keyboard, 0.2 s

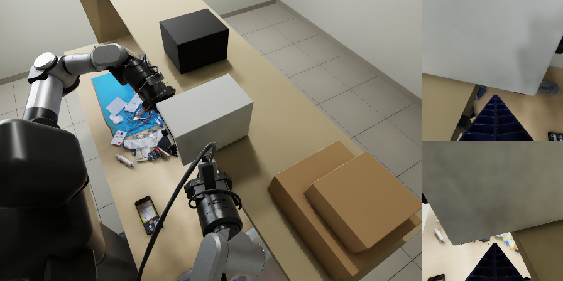R -18 606 321, -24 32 92, 97 0 25, 0. L -110 606 483, 65 31 -69, -73 0 -69, 0. Camera 1060, 1 83 55, 100 -1 0

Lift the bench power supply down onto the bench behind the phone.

R> a1 f7 e3 L> d1 f7 q3
